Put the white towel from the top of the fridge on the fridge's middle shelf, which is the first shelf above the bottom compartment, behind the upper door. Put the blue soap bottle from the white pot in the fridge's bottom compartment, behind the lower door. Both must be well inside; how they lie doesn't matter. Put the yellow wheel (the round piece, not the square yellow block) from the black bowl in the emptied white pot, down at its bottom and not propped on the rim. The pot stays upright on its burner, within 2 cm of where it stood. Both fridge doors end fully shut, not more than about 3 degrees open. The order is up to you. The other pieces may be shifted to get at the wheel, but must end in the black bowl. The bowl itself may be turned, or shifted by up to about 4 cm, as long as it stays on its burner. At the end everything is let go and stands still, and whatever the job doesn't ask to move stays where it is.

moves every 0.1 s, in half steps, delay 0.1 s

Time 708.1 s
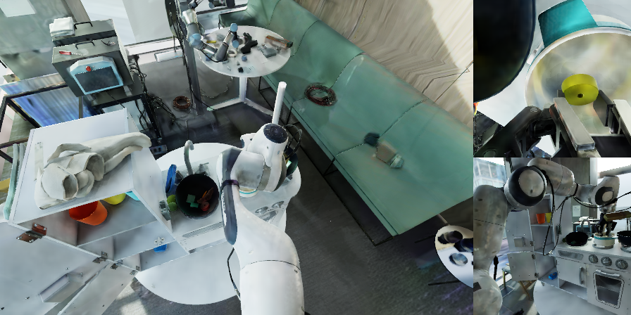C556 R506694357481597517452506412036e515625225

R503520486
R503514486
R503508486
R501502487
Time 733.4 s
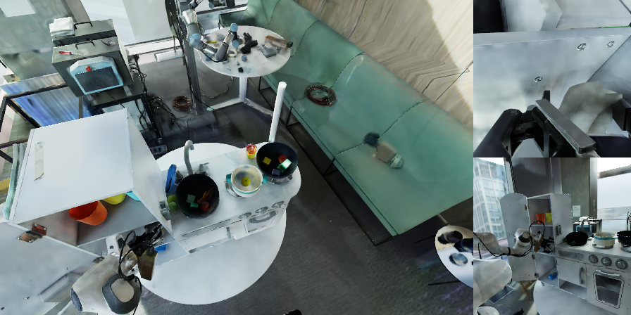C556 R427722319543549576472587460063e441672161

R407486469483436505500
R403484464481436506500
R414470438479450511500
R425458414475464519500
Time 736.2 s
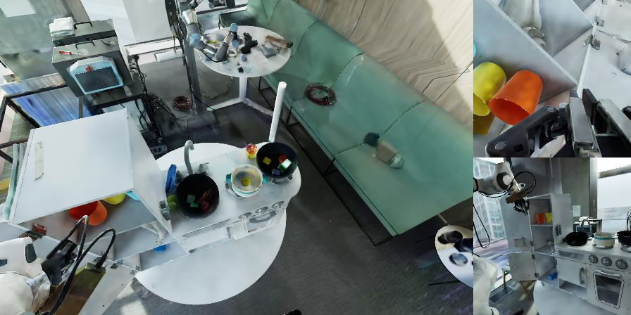C556 R396645273476587544449527418006e490617156

R442352481485494537500
R437332474486494538500
R450364478489492531500e526480563
R450358473491492532500e525482561
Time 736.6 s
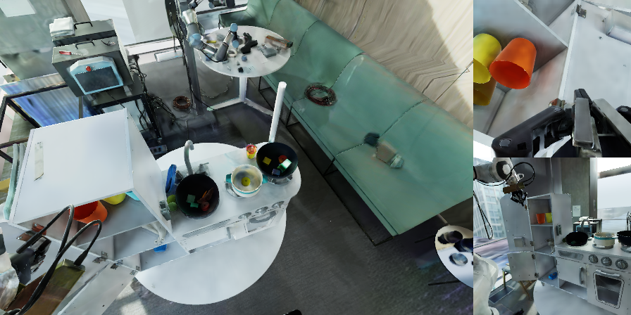C556 R390628271466585540446517417001e492614162

R450350469493492535500
R446332464496492536500
R462364470497492529500
R464360471497492529500
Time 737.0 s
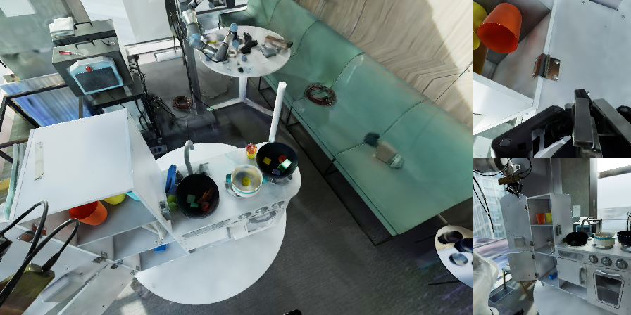C556 R383612267454580539446509417001e493613168

R453380491499492529500
R441394503501494528500
R453414511499494524500
R463418515501494523500e495502561
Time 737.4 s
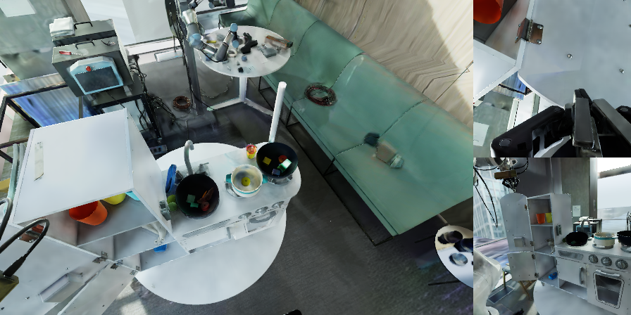C556 R375602264447576538446505416001e492613174

R457428527503496523500
R442436537507496523500
R438446539508498520500
R440464538509498516500
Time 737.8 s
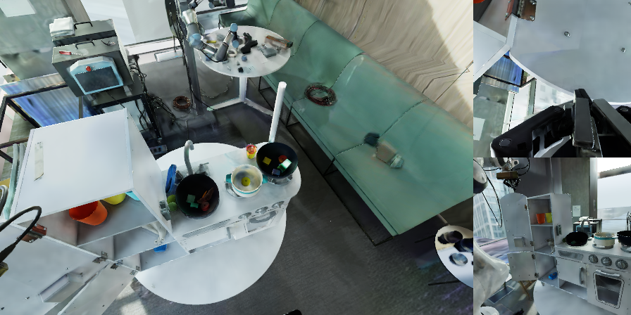C556 R368599268442573536447500415001e488615180

R445474529509498511500
R450474521510496509500
R458474513509494507500
R465482504506494504500
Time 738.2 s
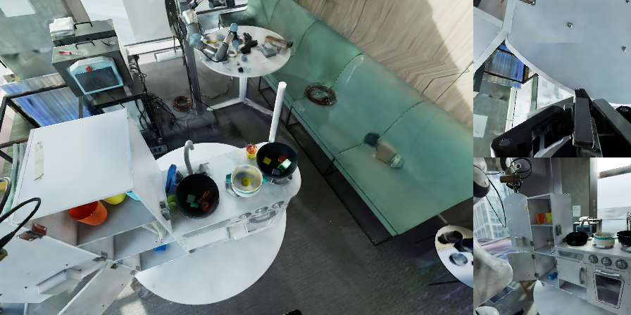C556 R362602274441572538445499416001e481618184

R472486496505494502500
R476490495503494503500
R475496497503494501500
R475502497503494501500
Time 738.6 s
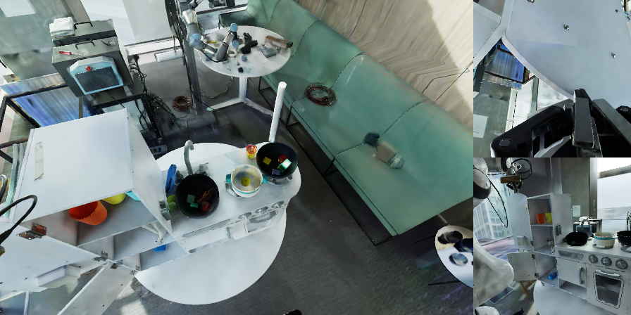C556 R360602275442572537445500416001e478620185

R473508498503494501500
R471514499502494499500
R471514499502494499500
R471514499502494499500
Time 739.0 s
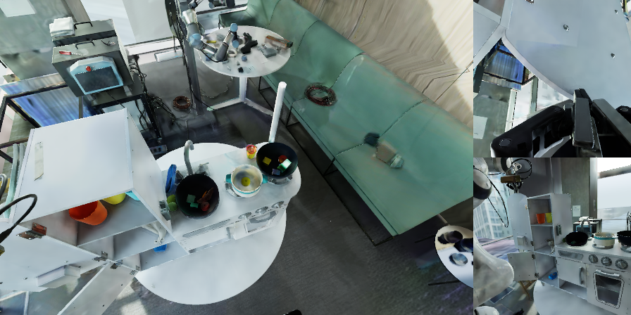C556 R360602275442573537446499416001e478620185

R471514499502494499500
R471514499503494501500
R471514499503494501500
R471514499503494501500
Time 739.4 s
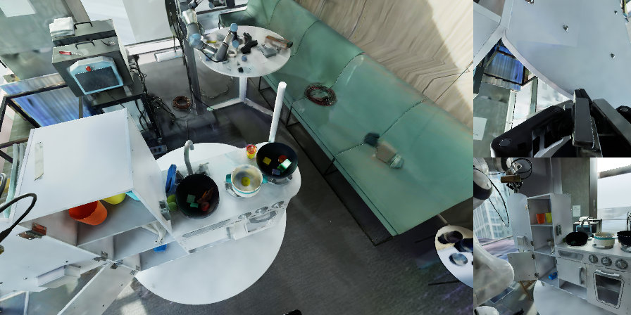C556 R360602275442573537446499416001e477621186

R471514499503494501500
R471514499503494501500
R471514499503494501500
R481492495503494501500
R487472490503494501500
R492452490505494502500
R495432489507494506500
R486432504512496512500
R479434513516498517500
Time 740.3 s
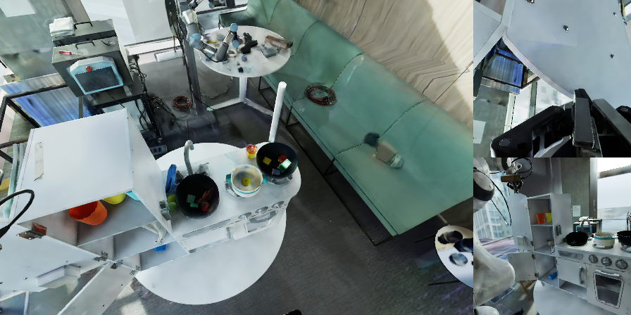C556 R360602276443574536446499416001e476622188

R474440515517498521500
R473444513517496521500
R476448510515496522500
R480450504513494521500
